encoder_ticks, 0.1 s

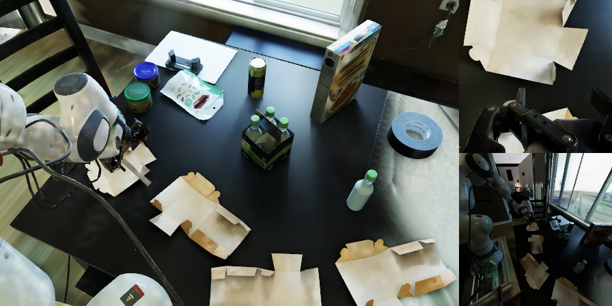R joints 71 37 -39 -128 35 160 121, 512 227 99, 18 -11 -98, 89 -40 21, 87. Camera 0 -175 955, 56 14 -81, 24 -97 0
2853,2472,1603,591,2447,3866,3430,87

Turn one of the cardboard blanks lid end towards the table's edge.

2853,2481,1600,600,2459,3870,3446,87
